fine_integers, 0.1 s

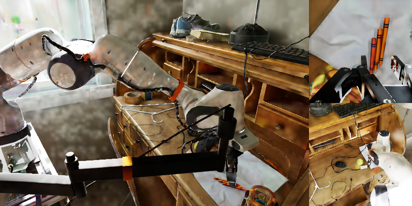R 570 -590 206, 9 -15 -98, 88 48 1, 45. Camera 11 -854 751, 57 71 -41, 78 -62 0
57040,-59021,20610,15200,25657,-1289,4499

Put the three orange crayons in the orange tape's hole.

57831,-60002,19210,14856,25594,-1523,4484
